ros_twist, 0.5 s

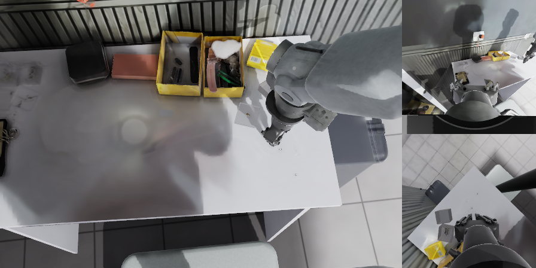R 427 -190 26, 0 -1 -100, -72 70 0, 15. L 297 449 200, 75 -32 -58, -38 -93 2, 89. Camera 112 4 915, 36 -3 -93, -9 -100 0

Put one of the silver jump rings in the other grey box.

right_twist: {linear: {x: -0.043, y: -0.024, z: -0.001}, angular: {x: 0.00, y: 0.00, z: 0.00}}
right_gripper: {position: 0.016}
left_twist: {linear: {x: 0.000, y: 0.000, z: 0.000}, angular: {x: 0.00, y: 0.00, z: 0.00}}
left_gripper: {position: 0.089}
